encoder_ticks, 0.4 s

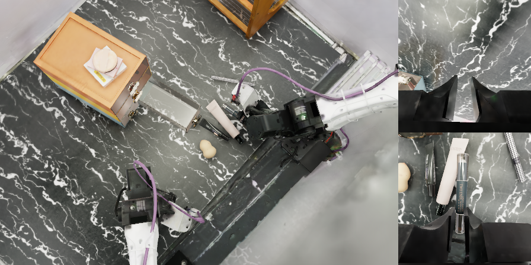R joints 58 47 25 -38 27 42, 149 -177 60, 63 13 -76, 17 -99 -3, 16. L joints -37 73 51 -61 8 116, 195 165 90, 2 -17 -98, -44 88 -17, 22. Camera 46 119 1264, 14 -15 -98, -71 -70 0
2711,2581,2333,1621,2358,2521,16,1628,2873,2623,1353,2136,3367,22

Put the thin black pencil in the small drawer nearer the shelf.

2628,2767,2599,1527,2289,2455,0,1628,2873,2623,1353,2136,3367,22
